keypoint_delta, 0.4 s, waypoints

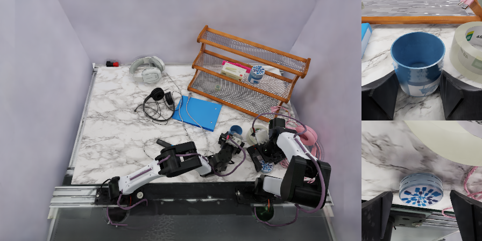R 397 938 302, 1 100 0, 93 -1 36, 88. L 266 934 446, 46 -2 89, 89 -2 -46, 61. Camera 956, 0 87 49, 100 -1 0

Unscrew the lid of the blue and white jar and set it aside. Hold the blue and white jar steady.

R502498502500502499509499500 L500500500464501519536499481
